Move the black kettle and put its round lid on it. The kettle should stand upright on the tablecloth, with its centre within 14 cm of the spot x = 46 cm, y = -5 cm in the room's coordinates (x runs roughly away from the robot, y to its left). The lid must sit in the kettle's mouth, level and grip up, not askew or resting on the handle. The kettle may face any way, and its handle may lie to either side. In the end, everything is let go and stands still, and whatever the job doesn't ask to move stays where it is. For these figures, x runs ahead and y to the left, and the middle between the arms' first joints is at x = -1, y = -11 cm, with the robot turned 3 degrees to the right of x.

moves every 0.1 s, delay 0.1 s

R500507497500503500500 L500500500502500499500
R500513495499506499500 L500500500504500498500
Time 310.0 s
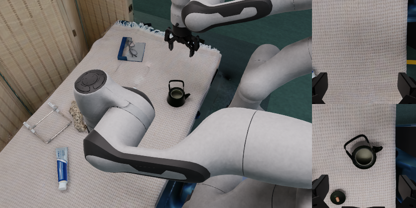C556 R525688440504600499587496452085e626600385 L464683329499600501588502453085e570601274

R501532488498514498491 L500500501508500496500
R501550481496522497491 L501500502513500494500
R501571474495529496479 L501500503517501492500
R502584471494533495488 L502500503519501492500
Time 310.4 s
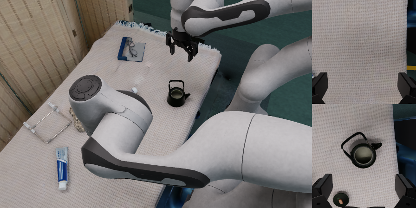C556 R525695438504600497580494441076e625599386 L464683329502600508589502454085e570601273

R503590472493535494477 L502500504519501492500
R504591474493535494488 L503501504518501492500
R503583481494530494480 L504502504514501493500
R502575487495526494491 L505503504510501494500
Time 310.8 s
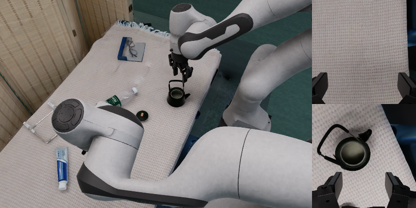C556 R526719429505599489556488418053e614596390 L463682329508596525589504454085e568602270

R501557492496518495492 L505503505506502495500
R500542495497512496500 L505503505504502496500
R500525497498507498500 L505503504503502497500
R499513497499505499500 L505504504502502497500
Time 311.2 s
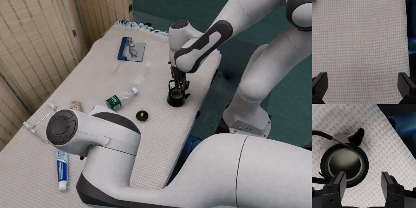C556 R527736427507599485542483411044e599593397 L463682329510595530589505455085e568602268

R498506498499504499500 L505504503502501497500
R498503498500503500500 L503504502502501497500
R498503498500503500500 L502503501
R498503498500503500500
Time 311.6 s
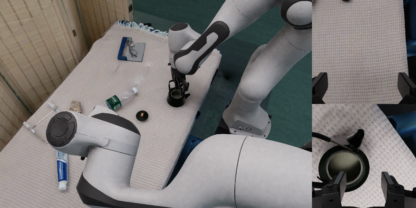C556 R526737427507599485541483410044e597593398 L464682330512594532589504454085e567602268

R499503498
R500503499
R501503499
R501503500
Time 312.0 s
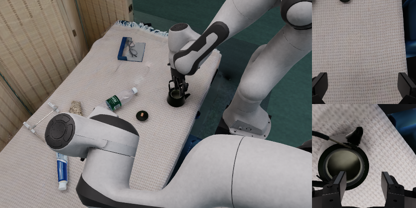C556 R526737427506599485539483409044e597593398 L464683330514594532589503454085e567601268

R501503500
hold
hold
hold
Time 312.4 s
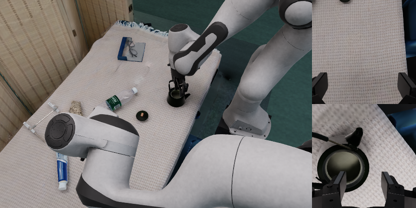C556 R526738427507599484539483409044e596593398 L464683330514594532589503454085e567601268

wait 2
R500501499
R500504499
R501511498
R502517497
